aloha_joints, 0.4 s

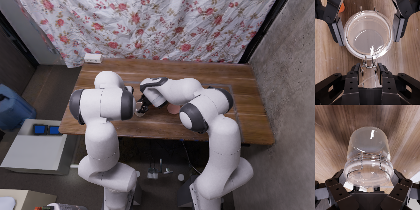R joints 26 30 10 -116 72 150 15, 493 180 80, -2 65 -76, -100 -3 0, 76. L joints -15 17 18 -134 -41 140 85, 495 237 67, -2 -34 -94, -100 5 1, 28. Camera -146 45 1141, 53 0 -85, 4 -100 2
[-0.258, 0.303, 0.320, -2.331, -0.720, 2.441, 1.486, 0.34, 0.455, 0.529, 0.174, -2.017, 1.249, 2.616, 0.255, 0.90]

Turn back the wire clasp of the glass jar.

[-0.385, 0.258, 0.393, -2.378, -0.501, 2.548, 1.258, 0.00, 0.455, 0.529, 0.174, -2.017, 1.248, 2.616, 0.253, 0.42]
